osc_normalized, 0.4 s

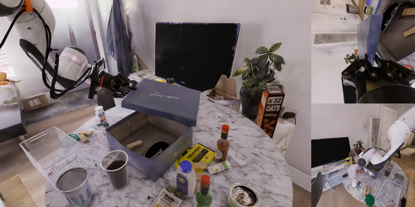R 640 145 258, 46 -79 -40, -17 36 -92, 32. Camera 160 -420 578, 66 59 -47, 64 -77 -7

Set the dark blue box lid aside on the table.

[0.093, -0.148, -0.043, -0.023, 0.047, 0.430, 1.00]
